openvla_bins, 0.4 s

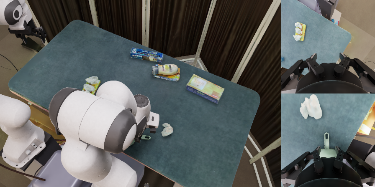R -6 207 1201, -1 55 84, -13 83 -54, 55. L -555 -271 1231, -1 53 85, -100 -1 -1, 84. Camera 1179, 1 -54 -84

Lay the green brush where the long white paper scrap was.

128 128 128 128 128 128 164 128 128 128 128 128 128 254
